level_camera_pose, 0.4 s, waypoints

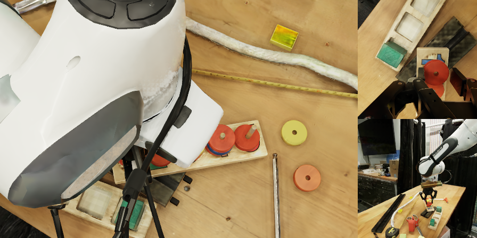R -60 597 125, -8 99 -10, -20 9 98, 35. Camera 677, 0 96 27, 100 0 0
R485649281492599490480509598035

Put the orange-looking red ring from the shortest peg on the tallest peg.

R490642284493599490480508598023
